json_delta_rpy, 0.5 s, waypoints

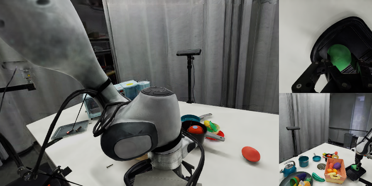R 387 -319 40, 0 0 -100, -45 89 0, 49. Camera 174 -476 471, 67 67 -31, 66 -73 -15

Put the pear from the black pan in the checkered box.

{"arm": {"position": {"x": 3.1, "y": 2.3, "z": 61.8}, "rotation": {"roll": 0.1, "pitch": 0.0, "yaw": -0.4}, "grip": 0.10}}
